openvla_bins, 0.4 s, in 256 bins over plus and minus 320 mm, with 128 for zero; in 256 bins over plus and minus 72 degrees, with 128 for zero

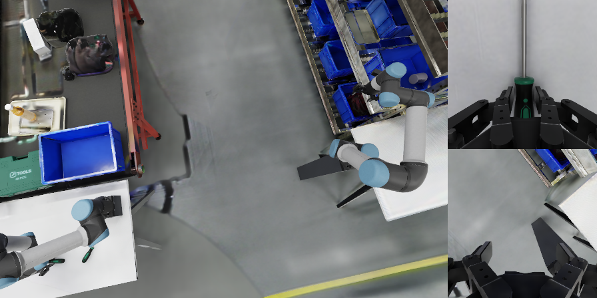R 804 -306 1313, 2 21 98, 87 47 -12, 85. L -1156 756 1501, 1 22 98, -4 -98 22, 30. Camera 1650, 0 -21 -98

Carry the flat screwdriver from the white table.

128 128 128 128 128 128 255 128 128 126 128 128 128 53
